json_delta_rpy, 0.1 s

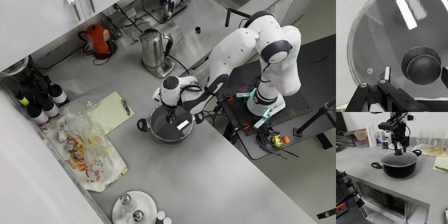R 534 -86 150, -1 -2 -100, 7 100 -2, 74. Camera 780 503 1447, -17 -42 -89, -93 37 0

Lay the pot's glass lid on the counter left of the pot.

{"arm": {"position": {"x": 0.1, "y": -0.1, "z": 0.5}}}
